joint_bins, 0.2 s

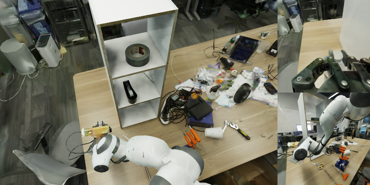R joints 10 42 24 -100 -126 136 -43, 722 338 246, 91 -4 -42, -8 -99 -7, 25. Camera 201 223 1264, 55 -15 -82, -28 -96 -1

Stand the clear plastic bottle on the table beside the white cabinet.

130 138 126 141 131 132 116 0
